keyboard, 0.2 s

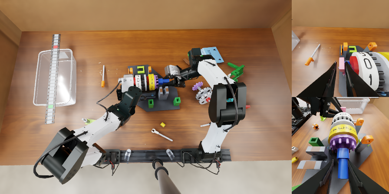R 97 790 335, -81 58 -9, -9 3 100, 33. L -91 768 319, -8 49 87, 100 1 8, 22. Camera 894, -1 95 30, 100 1 0

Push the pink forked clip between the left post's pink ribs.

R> a2 r2 s4 k1 j2 L> a2 f4 s3 k1
